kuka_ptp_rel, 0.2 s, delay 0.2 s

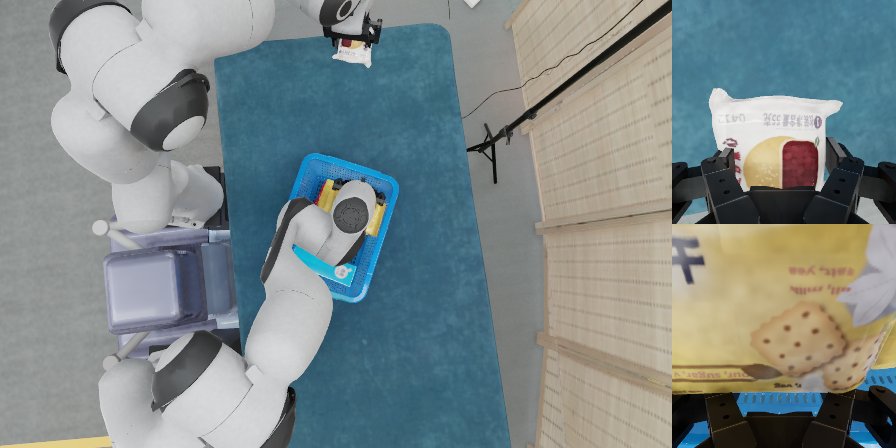R joints 18 36 26 -116 -19 167 122, 463 244 73, 13 34 -93, -93 37 0, 60. L joints 3 13 36 -120 -15 127 105, 451 582 194, 2 -9 -100, -98 21 -4, 66. Camera 387 51 1136, 0 9 -100, 100 -5 0

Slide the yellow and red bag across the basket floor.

R: PTP_REL {A1 -1.96, A2 -1.38, A3 0.94, A4 -2.74, A5 0.08, A6 1.06, A7 -1.10}
R: GRIP(60.0)
L: GRIP(66.0)
